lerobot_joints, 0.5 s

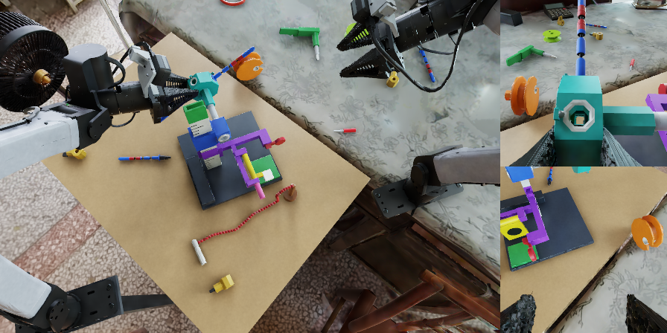R joints 0 68 64 -63 -48 -60, 243 -270 240, 26 75 -61, 94 -33 0, 60. L joints -34 107 64 19 49 20, 326 21 174, 5 -96 -27, -100 -5 0, 26. Camera -83 15 709, 36 -10 -93, -32 -95 -2
{"right_j1.pos": 0.2, "right_j2.pos": 67.8, "right_j3.pos": 64.0, "right_j4.pos": -63.0, "right_j5.pos": -48.1, "right_j6.pos": -60.4, "right_grip.pos": 64, "left_j1.pos": -34.2, "left_j2.pos": 107.2, "left_j3.pos": 63.8, "left_j4.pos": 18.6, "left_j5.pos": 49.3, "left_j6.pos": 19.9, "left_grip.pos": 28}

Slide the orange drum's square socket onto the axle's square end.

{"right_j1.pos": 0.2, "right_j2.pos": 67.8, "right_j3.pos": 64.0, "right_j4.pos": -63.0, "right_j5.pos": -48.1, "right_j6.pos": -60.4, "right_grip.pos": 64, "left_j1.pos": -35.3, "left_j2.pos": 106.6, "left_j3.pos": 62.4, "left_j4.pos": 19.0, "left_j5.pos": 52.2, "left_j6.pos": 19.3, "left_grip.pos": 21}
